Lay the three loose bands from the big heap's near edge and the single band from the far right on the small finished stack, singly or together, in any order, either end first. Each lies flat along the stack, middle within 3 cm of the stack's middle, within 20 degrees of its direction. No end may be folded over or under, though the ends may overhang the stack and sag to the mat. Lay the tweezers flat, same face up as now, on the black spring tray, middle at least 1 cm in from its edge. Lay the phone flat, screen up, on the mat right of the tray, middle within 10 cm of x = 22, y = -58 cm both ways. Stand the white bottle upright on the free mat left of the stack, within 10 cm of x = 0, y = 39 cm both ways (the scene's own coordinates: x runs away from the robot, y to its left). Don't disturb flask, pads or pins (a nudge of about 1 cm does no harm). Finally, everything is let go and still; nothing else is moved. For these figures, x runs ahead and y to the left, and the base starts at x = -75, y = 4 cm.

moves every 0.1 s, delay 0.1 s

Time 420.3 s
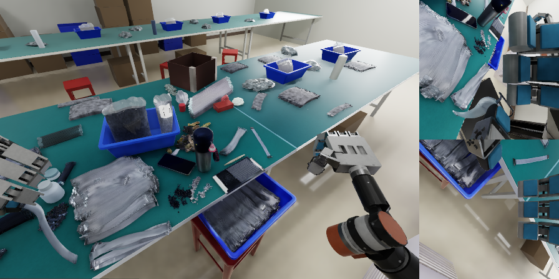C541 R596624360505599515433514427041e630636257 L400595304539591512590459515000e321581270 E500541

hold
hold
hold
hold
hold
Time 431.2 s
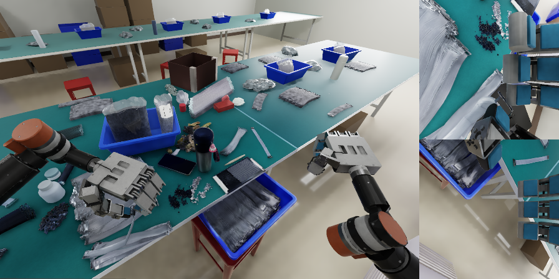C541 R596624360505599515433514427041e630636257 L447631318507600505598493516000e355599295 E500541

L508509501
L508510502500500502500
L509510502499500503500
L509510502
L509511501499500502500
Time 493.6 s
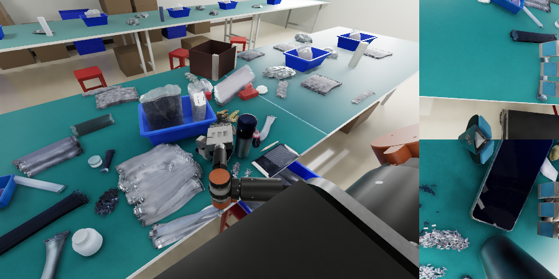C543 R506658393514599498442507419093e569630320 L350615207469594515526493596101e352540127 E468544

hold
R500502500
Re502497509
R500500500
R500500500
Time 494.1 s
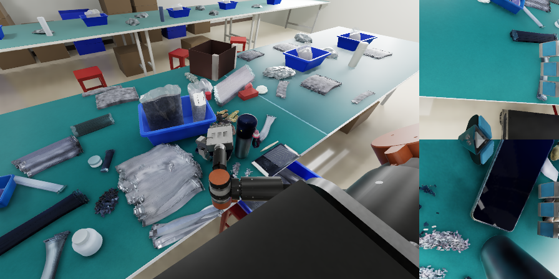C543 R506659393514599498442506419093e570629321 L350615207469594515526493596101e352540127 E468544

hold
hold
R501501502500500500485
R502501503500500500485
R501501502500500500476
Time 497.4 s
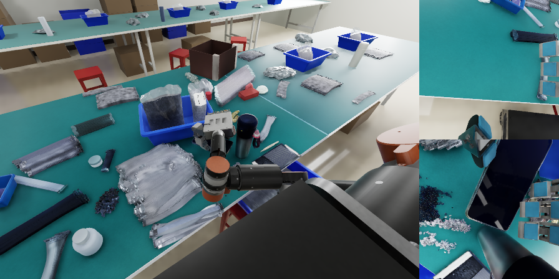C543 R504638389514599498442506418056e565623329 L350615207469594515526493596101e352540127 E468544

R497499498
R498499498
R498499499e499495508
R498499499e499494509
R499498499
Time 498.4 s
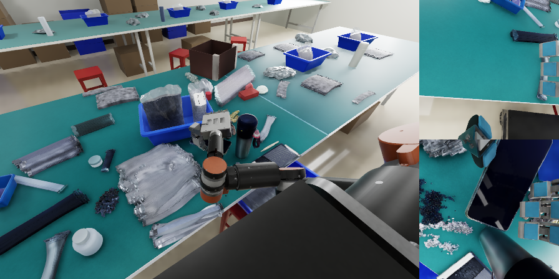C543 R502637387514599498442506418056e563621331 L350615207469594515526493596101e352540127 E468544

R499498499
R498499499
hold
hold
hold
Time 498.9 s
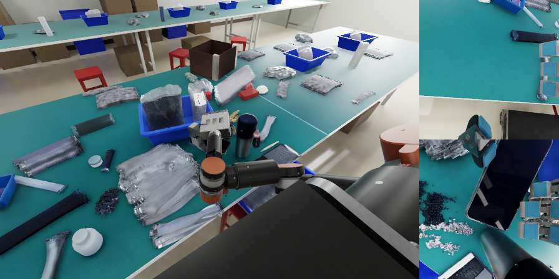C543 R501637387514599498443506418056e563620332 L350615207469594515526493596101e352540127 E468544

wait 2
R500501498e500502498
R498504491501498500500e502507492
R496508482502496501500e504513484
R495511474503495501500e507518476
R495512466504494501500e508520469
R496511460504493502500e511522463
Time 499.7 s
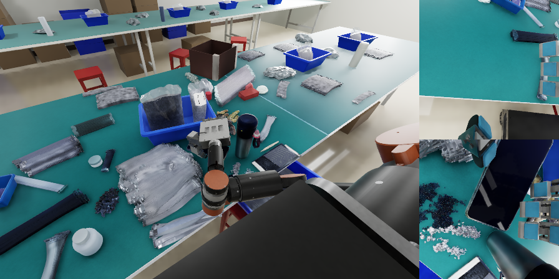C543 R499639378512599504448510415057e565625324 L350615207469594515526493596101e352540127 E468544

R498508456504493502500e513521458
R501505454504494502500e514519454
R504501453504495503500e515515452
R507496455504496503500e516511452
R509493459504497502500e515507454
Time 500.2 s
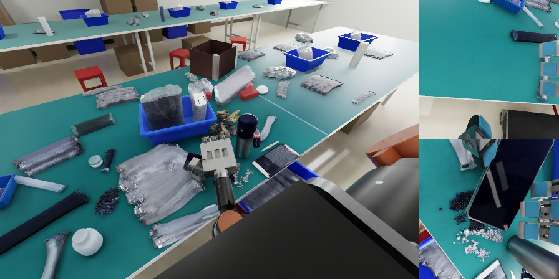C543 R499640355507599514457516411057e572634302 L350615207469594515526493596101e352540127 E468544

R510491463503498502500e514504457
R510490469503499502500e512501462
R510491475502500501500e510499469
R508493482502501500500e507498477
R504495490e504499486
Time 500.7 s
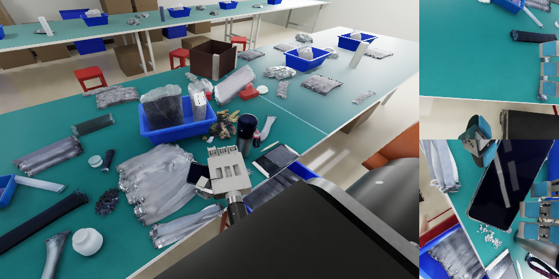C543 R504635338504598521458521412057e578636282 L350615207469594515526493596101e352540127 E468544

R502499496e502500495
hold
hold
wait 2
R509506505499501501500e508502501
R533519518497505501500e526506503
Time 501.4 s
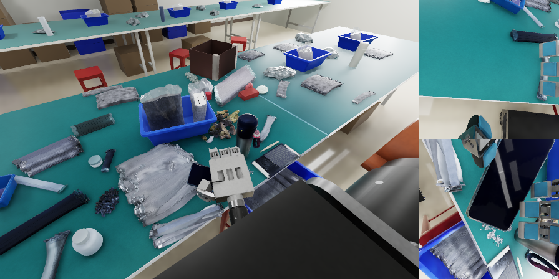C543 R506634337503598521457521412057e581635280 L350615207469594515526493596101e352540127 E468544

R565531533496511500500e547508506
R593532543497515500500e566505507
R611521547500516500500e580498508
R618503547503515500500e585488509
R611483543507513501500e581479509
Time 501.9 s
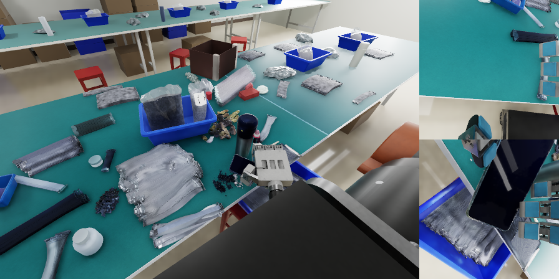C543 R549645357505598517438516423057e610636283 L350615207469594515526493596101e352540127 E468544

R592469535509510501500e569474510
R567466526508506500500e551475509
R538476515506503500500e531483506
R514491505e511493502
R503498501
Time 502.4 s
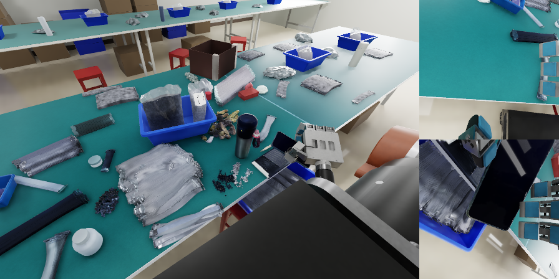C543 R585633371506596529428524435057e638626287 L350615207469594515526493596101e352540127 E468544

hold
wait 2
R499503504499500499500e499501503
R498511514498499497500e497503511
R498520529498499494500e495505521
R502526544497501490500e492507531
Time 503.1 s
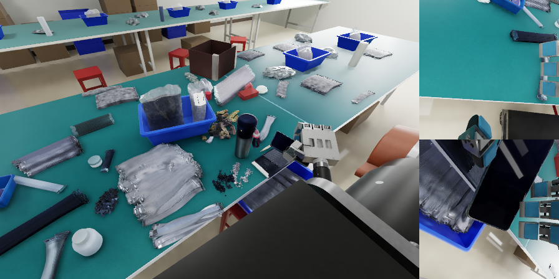C543 R585636375509596527430525434057e638626291 L350615207469594515526493596101e352540127 E468544

R509528557496503489500e489507539
R518527568495505491500e489504544
R529523576493509493500e488500548
R541516579492512495500e487496550
R549507577493514499500e488492548
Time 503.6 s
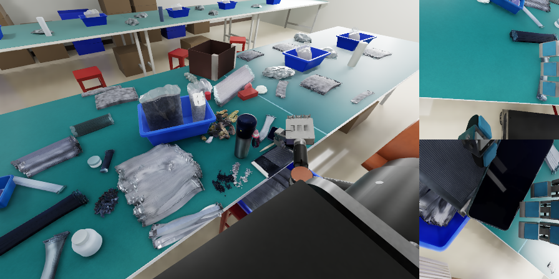C543 R595652409527595513428529437057e632627312 L350615207469594515526493596101e352540127 E468544

R554500570493516504500e489488545
R553496559494516507500e490486540
R548493547495514509500e492485534
R541493536496512510500e495486527
R530493525498509509500e496489520
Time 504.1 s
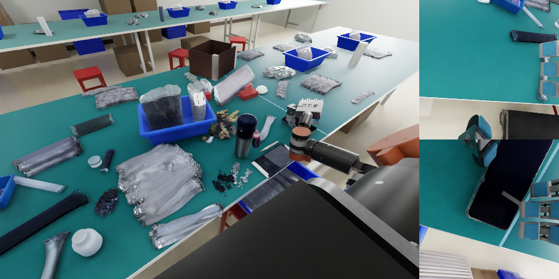C543 R622652441518598493411513456057e627622332 L350615207469594515526493596101e352540127 E468544

R517495514499505505500e498494511
R506498505e499498504
hold
hold
hold
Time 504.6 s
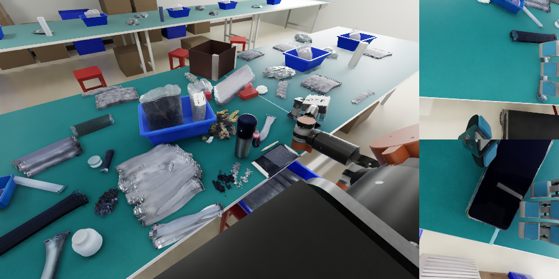C543 R628651446511599491408507462057e626619337 L350615207469594515526493596101e352540127 E468544

hold
R500501500
R500502499
R499503499
R499503500
R499503500
R499502499
R500502499
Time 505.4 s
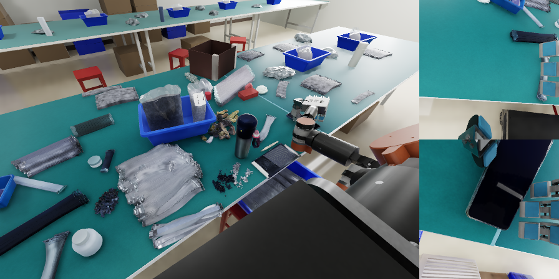C543 R628652446511599491408507462057e626619337 L350615207469594515526493596101e352540127 E468544

R500503500
R499503500
R499503499
R500502499
R500503500
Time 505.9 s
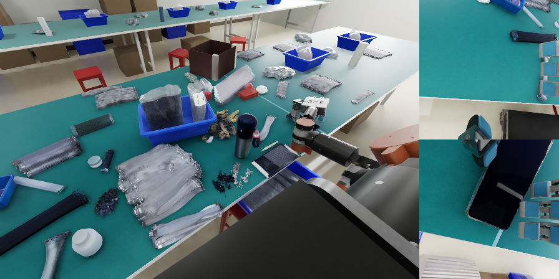C543 R628653445511599491408507462057e626619337 L350615207469594515526493596101e352540127 E468544

R500503500
R500503500
R500503500
R500503500
R500503500
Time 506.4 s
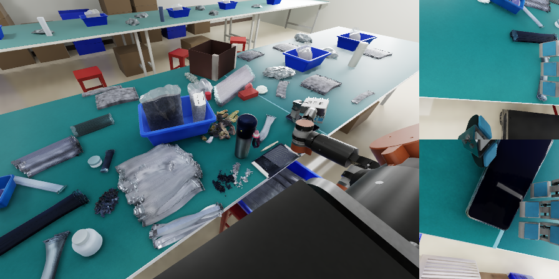C543 R628654445511599491408507462057e626620337 L350615207469594515526493596101e352540127 E468544

R500503500
R500503500
R500503500
R500503500
R500503499
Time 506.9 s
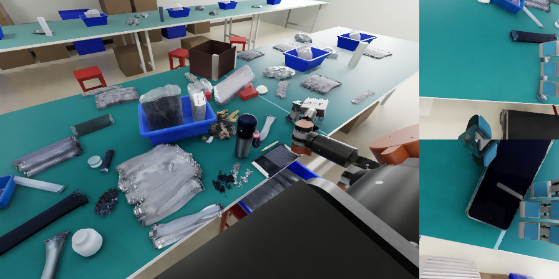C543 R628655446511599491408507462057e625620337 L350615207469594515526493596101e352540127 E468544

R500503499
R500503500
R499503500
R499503500
hold
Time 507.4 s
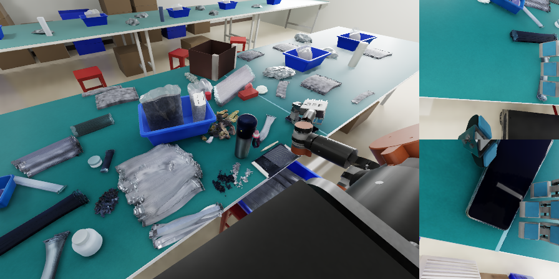C543 R628657445511599491408507462057e625620336 L350615207469594515526493596101e352540127 E468544

R500501500
R500502500
R500503500
R500503500
R500502500
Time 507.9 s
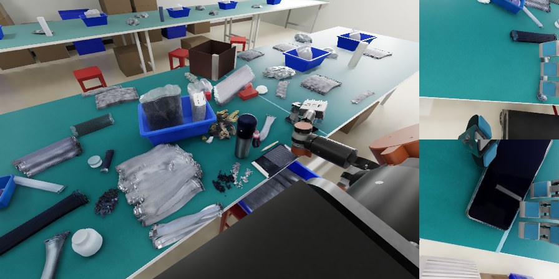C543 R628658445511599491408507462057e625620336 L350615207469594515526493596101e352540127 E468544

R500501500500500500528
R500500500500500500528
R500500499500500500528
R499500499500500500519
R498500499500500500509
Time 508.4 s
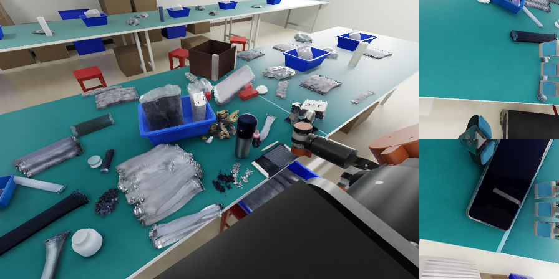C543 R627658445511599491408507462089e625620336 L350615207469594515526493596101e352540127 E468544

R498500498
R498499498
hold
R500499500500500500507
R500499500500500500507
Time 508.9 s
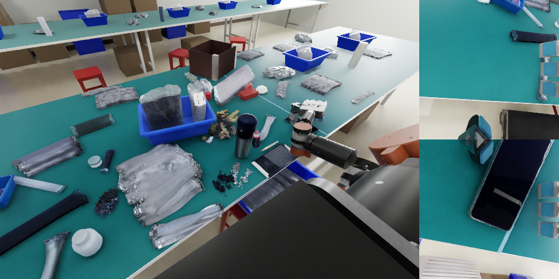C543 R627657445511599491408507462094e625620336 L350615207469594515526493596101e352540127 E468544

R500498500
R500497500
R500497500
R500498500
R500498500
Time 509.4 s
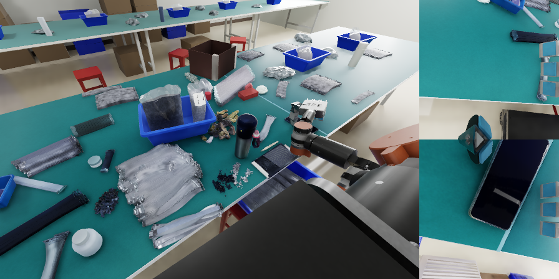C543 R627656445511599491408507462098e625620336 L350615207469594515526493596101e352540127 E468544

R500497500
R500497500
R500498500
R500498500
R500497500
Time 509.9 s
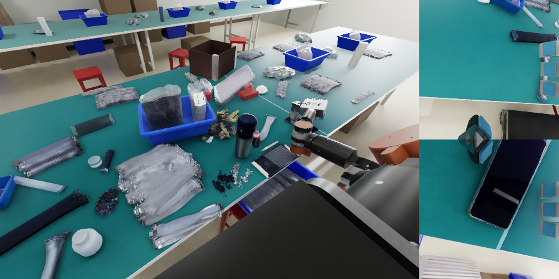C543 R626655445511599491408507462098e625620336 L350615207469594515526493596102e352540127 E468544

R500497500
hold
R500499500500500500527
R500498500500500500528
R500497500500500501513
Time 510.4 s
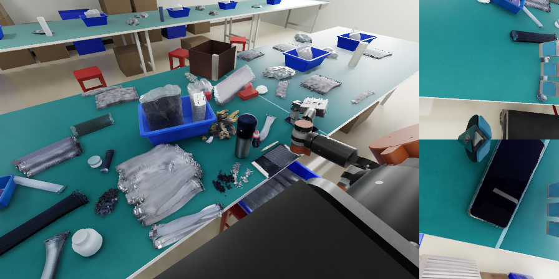C543 R626654445511599491408507462118e625620336 L350615207469594515526493596102e352540127 E468544

R500497500
R500498500
R500498500
R500497500
R500497500
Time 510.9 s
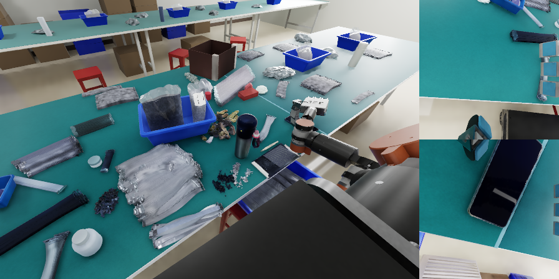C543 R626653445510599491408506462124e626620337 L350615207469594515526493596102e352540127 E468544

R500498500
R500498500
R500497500
R500497500
R500497500
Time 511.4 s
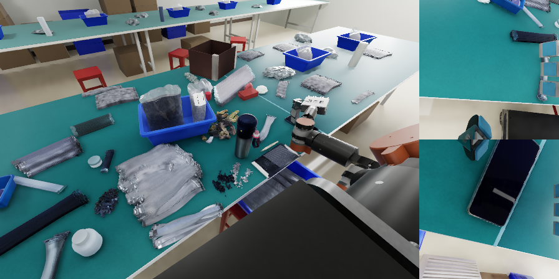C543 R626652445510599491408506462124e626619337 L350615207469594515526493596102e352540127 E468544

R500498500
R500498500
R501497500
R500497500
R500498500
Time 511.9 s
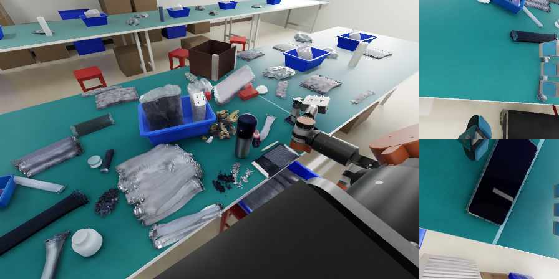C543 R627650445510599491408506462124e626619337 L350615207469594515526493596102e352540127 E468544

R500498500
R500497500
R500497500
R500498500
R500498500
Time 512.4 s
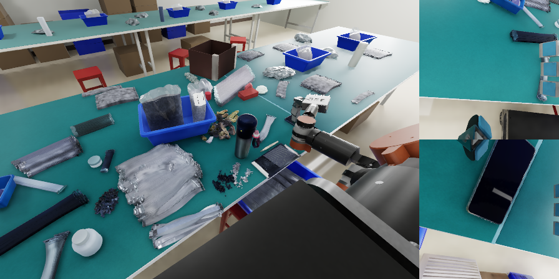C543 R627649445510599491408506462124e626619337 L350615207469594515526493596102e352540127 E468544

R500497500
R500497500
R500498500
R500498500
R500497500
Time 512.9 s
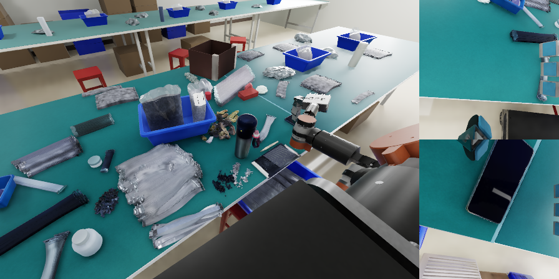C543 R627648445510599491408506462124e626619337 L350615207469594515526493596102e352540127 E468544

R500497500
R500497500
R500498500
R500498500
R500497500
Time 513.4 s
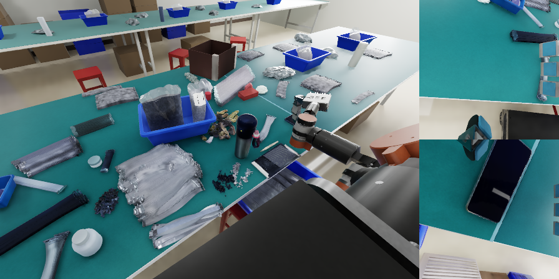C543 R626647445510599491408506462124e627619338 L350615207469594515526493596102e352540127 E468544

R500497500
R500498500
hold
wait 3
R489501495501499498500e498503497
R461505481503494496500e494511489
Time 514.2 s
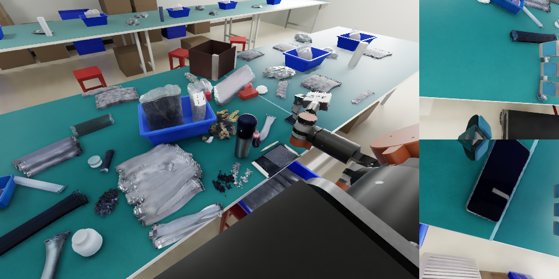C543 R626646444511599491408507462125e626619337 L350615207469594515526493596102e352540127 E468544

R430509461506489497500e490520477
R414510442508487500500e488525468
R417508432507488504500e488523465
R434504435506490507500e490519468
R460501456504494506500e495511478
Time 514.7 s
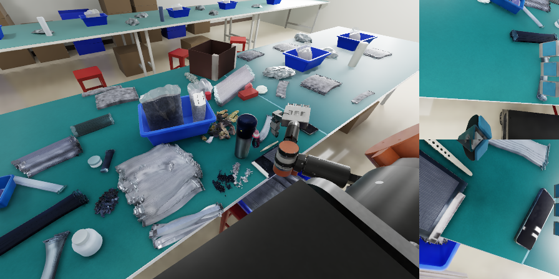C543 R589648419510599507416512447125e622628325 L350615207469594515526493596102e352540127 E468544

R486501482500498502500e497504492
R497501497
hold
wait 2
R502506502e502500499
R506517506e505500497
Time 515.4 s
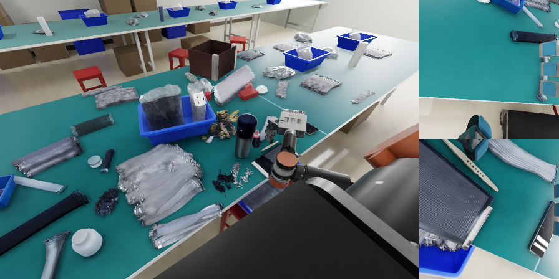C543 R582648411507599508418510444125e620631320 L350615207469594515526493596102e352540127 E468544

R508520506e505499497
R505510502e502500499
R501502500
hold
hold
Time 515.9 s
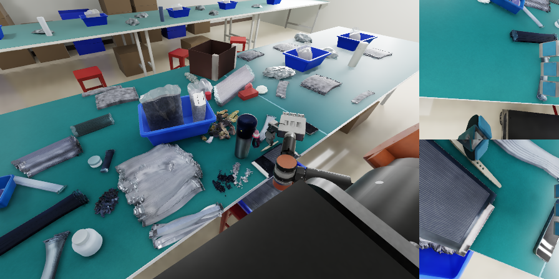C543 R584654413507599508418510444125e622631319 L350615207469594515526493596102e352540127 E468544

hold
R500501500501500500515
R500502500500500500515
R500503500500500500508
hold
R500502500
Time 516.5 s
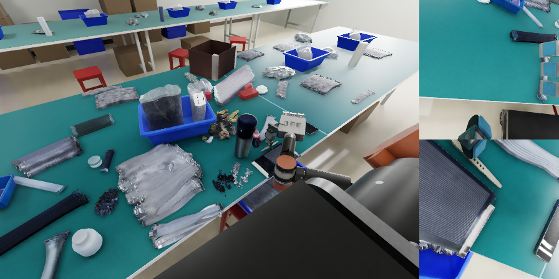C543 R584654413506599509418510444138e622631319 L350615207469594515526493596102e352540127 E468544

R500503500
R500503500
R500503500
R500503500
R500502500
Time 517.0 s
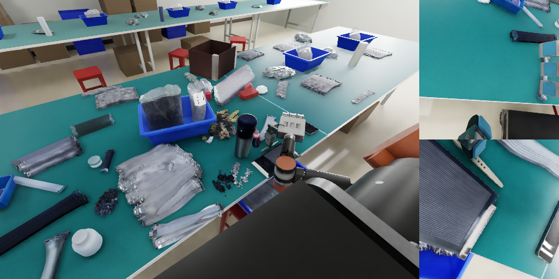C543 R584655413506599509418510444138e622631319 L350615207469594515526493596102e352540127 E468544

R500502500
R500502500
R500502499
hold
R500502500
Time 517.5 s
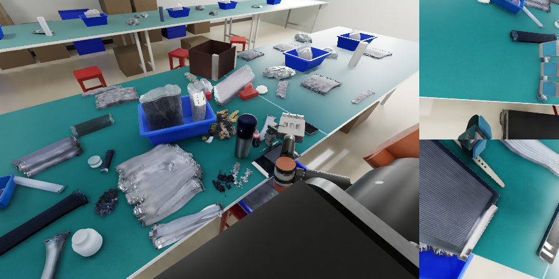C543 R584656413506599509418510444138e622631319 L350615207469594515526493596102e352540127 E468544

R500500500
R500500500
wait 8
R501500501
R502500502
R504500503
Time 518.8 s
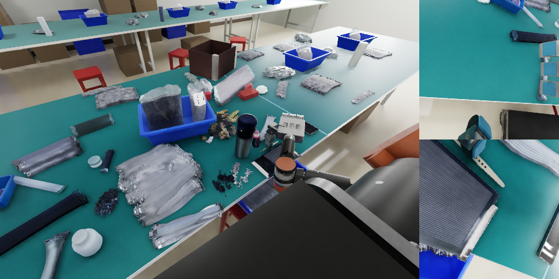C543 R584656413506599509418510444139e622631319 L350615207469594515526493596102e352540127 E468544

R505500503
R506501503
R506501503
R506500504
R506500504
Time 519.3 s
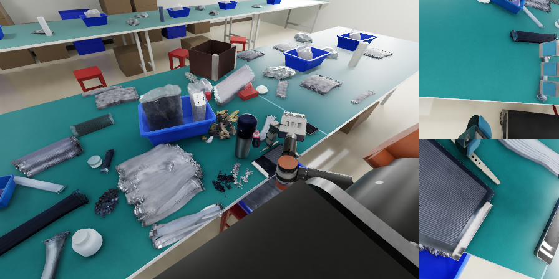C543 R586656415506599509418510444142e624630319 L350615207469594515526493596102e352540127 E468544

R506500503
R506500503
R507500504
R506500504
R506501504
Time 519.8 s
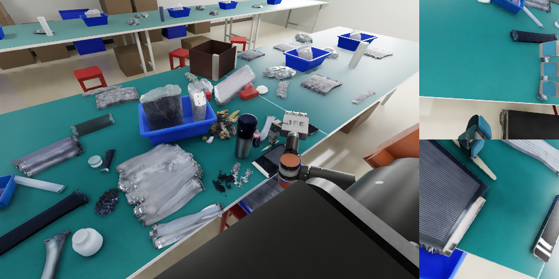C543 R589656417506599509418510444140e625629320 L350615207469594515526493596102e352540127 E468544

R505501504
R505500503
R505500503
R503500502
R503500502
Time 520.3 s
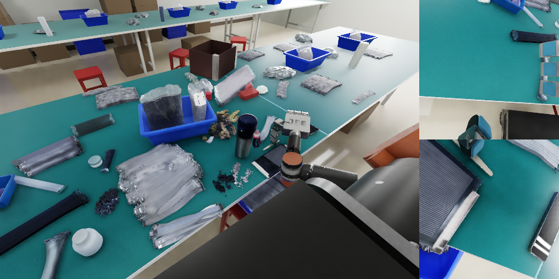C543 R592656419506599509418510444140e627628320 L350615207469594515526493596102e352540127 E468544

R504500503
R504500503
R503501502
R503501502
R503500502
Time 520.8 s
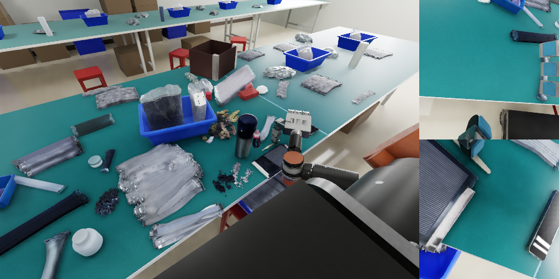C543 R593656420506599509418510444140e628627320 L350615207469594515526493596102e352540127 E468544

R503500501
R503500501
R502500502
R502500502
R502500501
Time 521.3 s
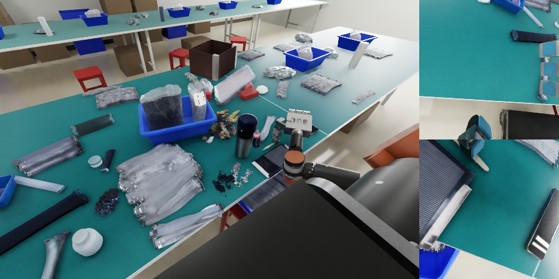C543 R595656421506599509418510444140e629627320 L350615207469594515526493596102e352540127 E468544

R502501501
R502501501
R502500501
R502500501
R502500502
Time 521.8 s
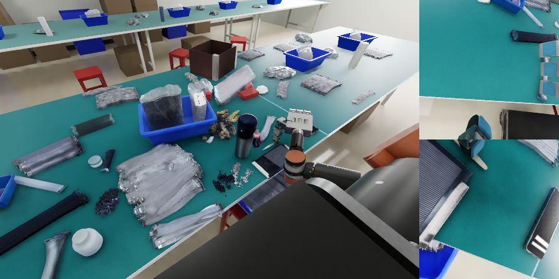C543 R595656421506599509418510444140e629627321 L350615207469594515526493596102e352540127 E468544

R502501502
R502500501
R502500501
hold
hold
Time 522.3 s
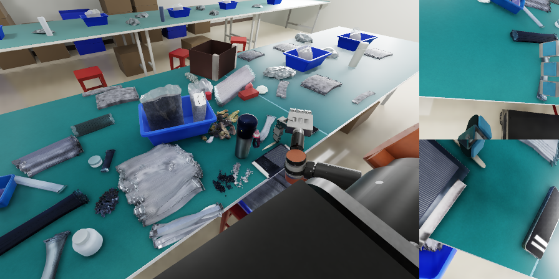C543 R596656422506599509418510444140e630626321 L350615207469594515526493596102e352540127 E468544

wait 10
R500496500
R500492500
R495492497
R491493494
R489493493
R489493494
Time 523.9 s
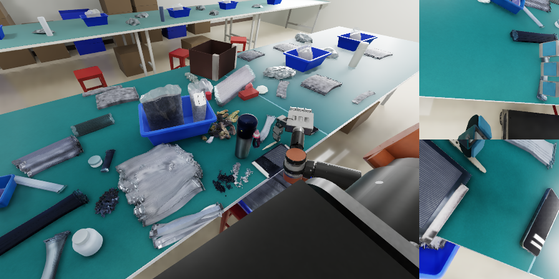C543 R594652420507599509418511444140e629627321 L350615207469594515526493596102e352540127 E468544

R489494494
R490495494
R492496496
R483487490
R472477482
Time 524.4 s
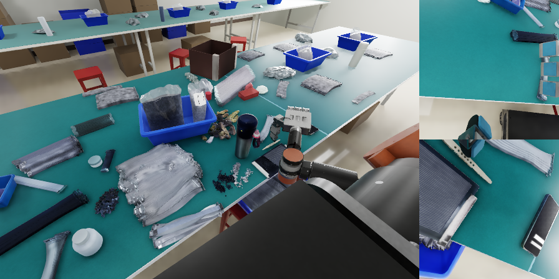C543 R589649416507599509418511444140e625628321 L350615207469594515526493596102e352540127 E468544

R480485489
R494496498
hold
hold
hold
